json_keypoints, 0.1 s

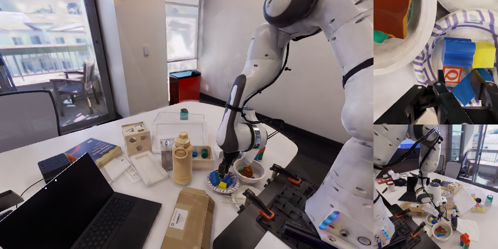R 397 -39 58, 9 7 -99, -22 97 5, 39. Camera 44 530 667, 65 -60 -48, -67 -74 1
{"arm": {"points": [386.9, -46.9, 176.9, 403.8, -67.5, 56.3, 390.9, -10.2, 59.0]}}

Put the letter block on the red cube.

{"arm": {"points": [390.8, -48.8, 158.8, 407.1, -71.2, 38.4, 394.6, -13.4, 40.4]}}
